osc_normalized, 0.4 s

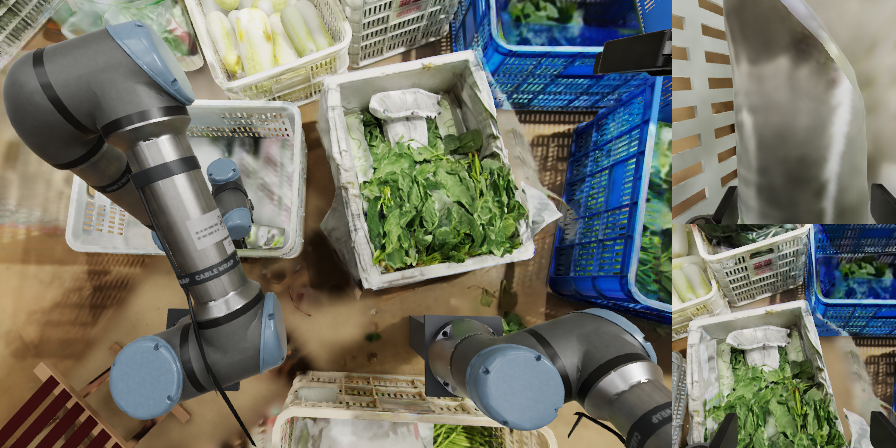R 382 -324 792, 47 2 -88, 2 -100 -1, 87. L 282 285 44, -39 3 -92, 92 -8 -39, 87. Camera 150 -14 1129, 16 2 -99, 2 -100 -1

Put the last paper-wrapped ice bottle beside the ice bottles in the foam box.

[0.000, 0.000, 0.000, 0.000, 0.000, 0.000, -1.00, -0.004, 0.000, 0.009, 0.000, 0.000, 0.000, -0.15]
